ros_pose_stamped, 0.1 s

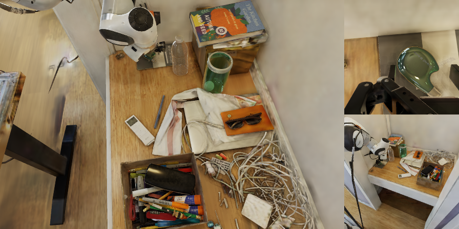R 666 321 28, 0 46 -89, 100 1 0, 78. Camera 720 -371 769, 3 46 -89, 100 -7 0
pose: {position: {x: 0.6655, y: 0.3215, z: 0.0280}, orientation: {x: -0.683, y: -0.691, z: -0.168, w: 0.167}}
gripper: {position: 0.0775}

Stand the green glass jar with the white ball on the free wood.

pose: {position: {x: 0.6652, y: 0.2825, z: 0.0977}, orientation: {x: -0.637, y: -0.737, z: -0.187, w: 0.127}}
gripper: {position: 0.0634}
